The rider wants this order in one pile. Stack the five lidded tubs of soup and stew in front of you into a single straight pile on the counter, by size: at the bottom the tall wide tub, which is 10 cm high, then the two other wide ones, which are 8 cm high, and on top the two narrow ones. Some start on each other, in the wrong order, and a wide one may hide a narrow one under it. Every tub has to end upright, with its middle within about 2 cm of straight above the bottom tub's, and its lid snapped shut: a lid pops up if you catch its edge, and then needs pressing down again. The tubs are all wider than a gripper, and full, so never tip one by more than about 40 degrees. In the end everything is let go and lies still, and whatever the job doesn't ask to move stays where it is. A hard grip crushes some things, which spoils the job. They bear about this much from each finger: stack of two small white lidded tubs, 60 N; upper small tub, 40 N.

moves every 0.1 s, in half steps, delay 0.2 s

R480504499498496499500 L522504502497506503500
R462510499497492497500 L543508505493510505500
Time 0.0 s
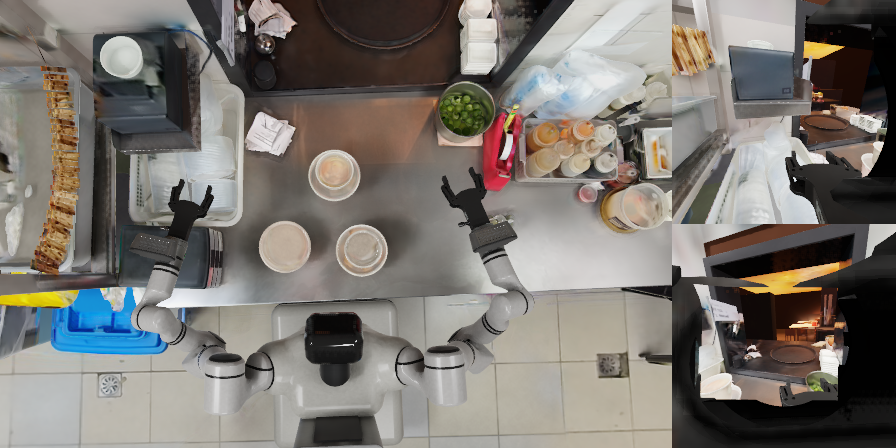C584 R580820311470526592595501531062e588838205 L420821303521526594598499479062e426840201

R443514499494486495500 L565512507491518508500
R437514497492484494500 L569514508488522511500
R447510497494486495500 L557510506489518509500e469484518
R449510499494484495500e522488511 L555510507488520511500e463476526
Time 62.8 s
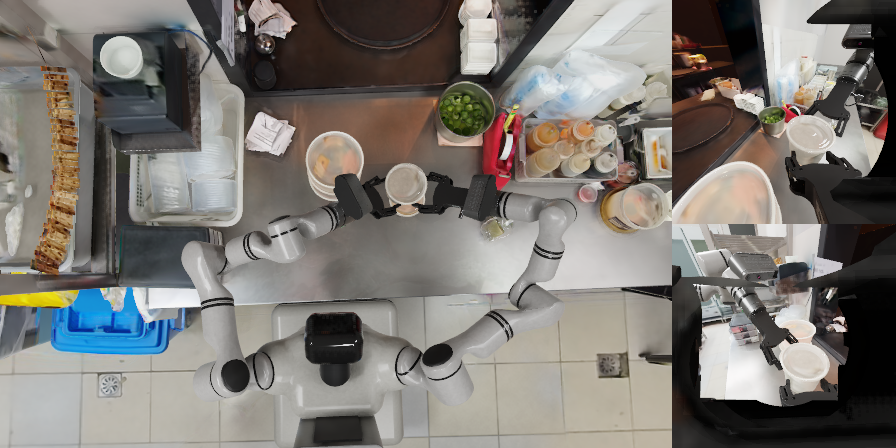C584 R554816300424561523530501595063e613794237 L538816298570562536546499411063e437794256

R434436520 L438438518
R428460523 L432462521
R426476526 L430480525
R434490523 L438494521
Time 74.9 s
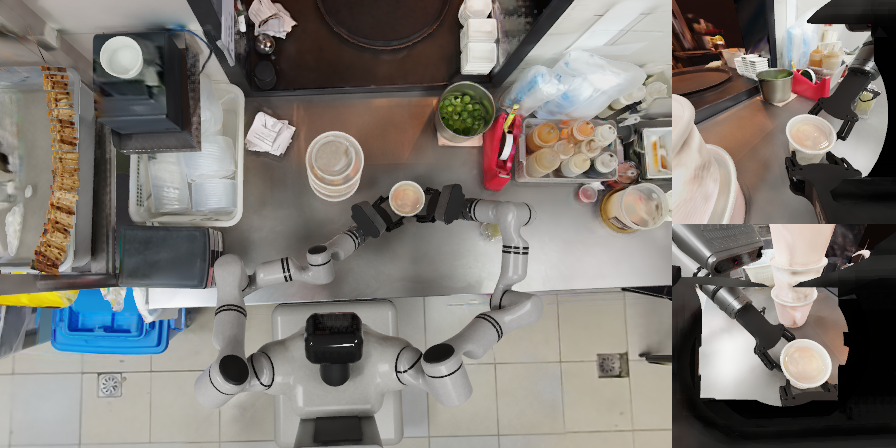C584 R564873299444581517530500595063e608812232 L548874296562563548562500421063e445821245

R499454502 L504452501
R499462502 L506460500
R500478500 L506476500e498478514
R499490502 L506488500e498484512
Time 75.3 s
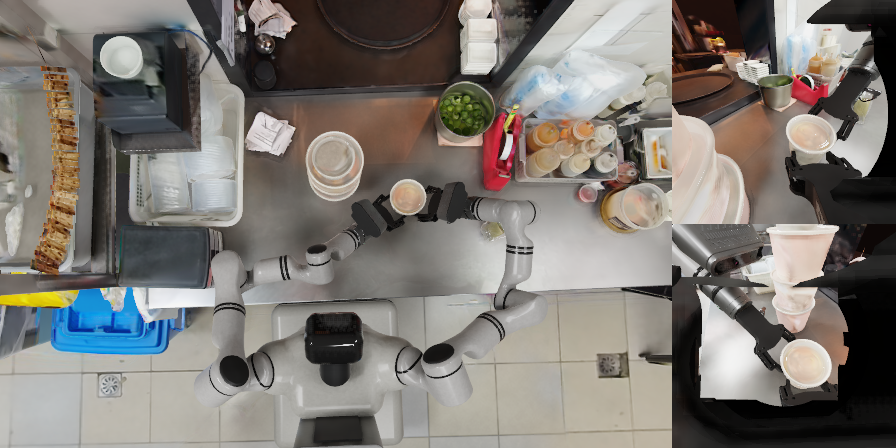C584 R563866299444581517530501595063e609809233 L548867296562563548562500421063e445817247

R498496499 L506492500
R499496502 L506492500
R500496500 L506492500
R500496500 L506492500
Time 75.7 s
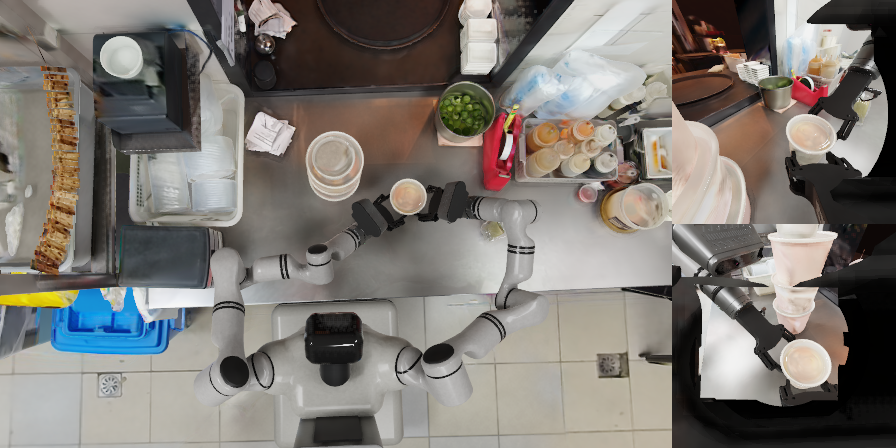C584 R564864299444581517530500595063e610808233 L548865296561563548562500421063e444815249

L506492500
L506494500
L504496498
L504496498
L504496498
L504498498
L504498498
L504498498
L504498498
L504498498
L504498498
L504498498
L504498498
R499484504 L503482503
R499470507 L505466507
R497444513502502501500 L503442513
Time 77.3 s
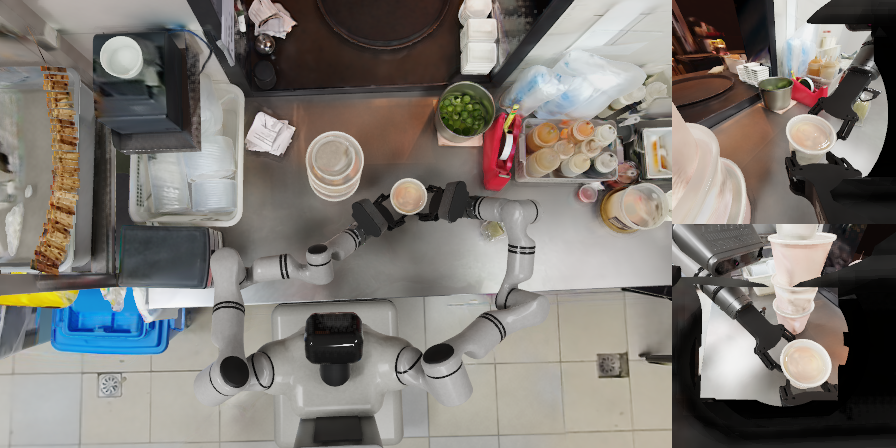C584 R564863299444581517530500596063e610807233 L548864297562562548562500421063e444814249

R497430513 L501430514
R491408516 L496408517504504501500
R487396512500502500500 L491396514504506501500
R483386511 L487388512503506500500
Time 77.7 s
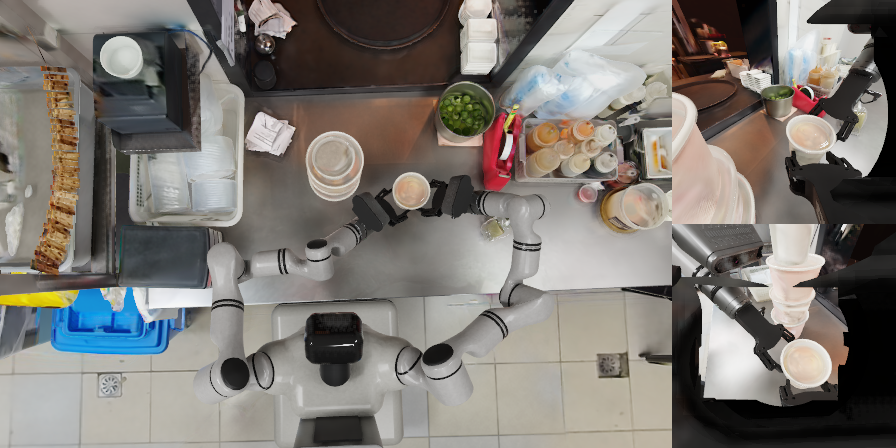C584 R564852301444581518531500595063e611801237 L548853299562562548562499421063e444807253

R481384510503502500500 L485390511
R477384509 L481390510503504503500e494440513
R475384508502502501500 L479390509503506503500e495442509
R471384507 L475392508502506501500
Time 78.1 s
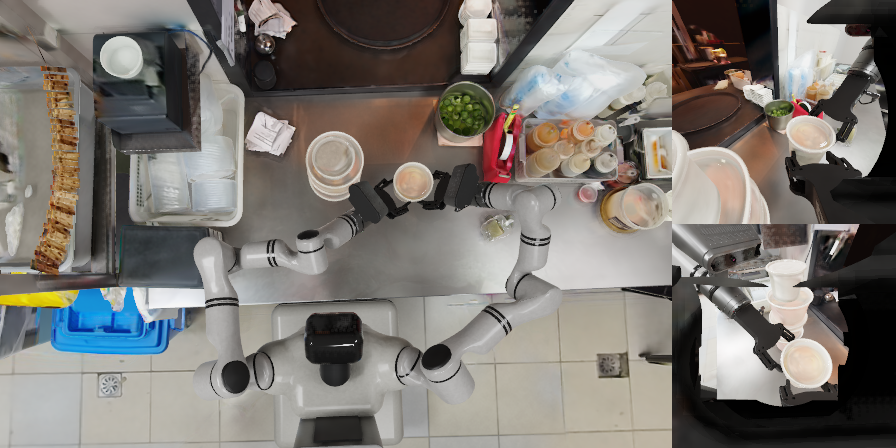C584 R561831303445581519534501594063e610789242 L546830301564561546560499420063e442793257

R468382507504502501500 L472394508500506503500
R461384509504504501500 L465396510
R457386511 L460398511502506501500
R444392513503504503500 L449402514502506501500
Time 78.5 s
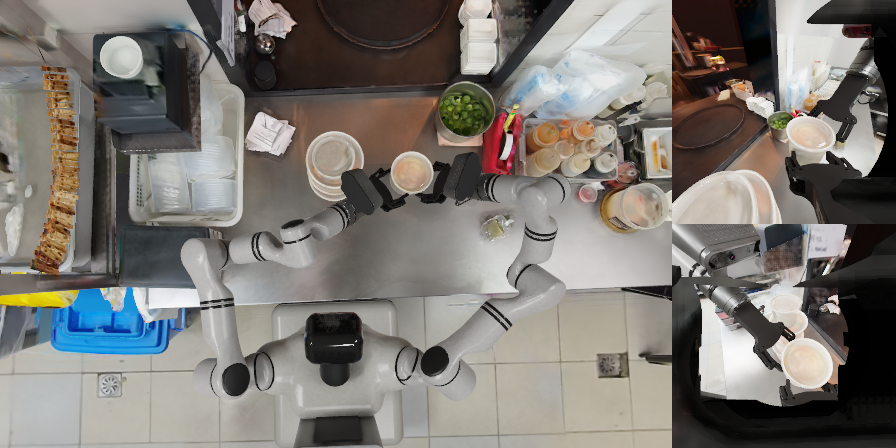C584 R557809304446582520536501593063e605774247 L541808303565562544557499418063e440780258

R435396516504506501500 L442408516500506500500
R421412520504504501500 L426424519499506502500e473468488
R407424521503504500500 L412436520499506502500e468476489
R409454518 L415468517499506502500
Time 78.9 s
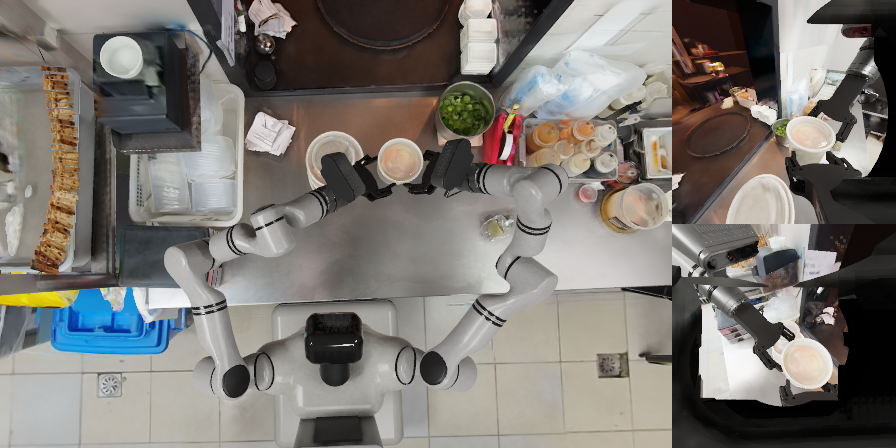C584 R546789307447581523540501591063e594760252 L530788306567561542553500415063e436770257

R416474516504502501500 L422488515
R423486514 L429500513497504500500
R422496512502502501500 L427508512
R419506513 L426518511497504500500
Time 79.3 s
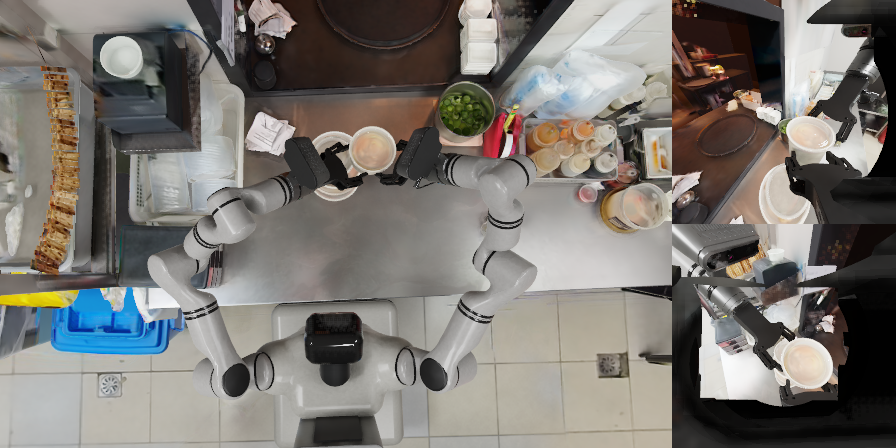C584 R531781310448582525543500590063e582752255 L515781310569561540550501413063e429768254

R434514510502500501500 L438524508
R447516507e491512508 L454524505
R462516505 L469524503
R469514503500500503500 L476522501499504502500
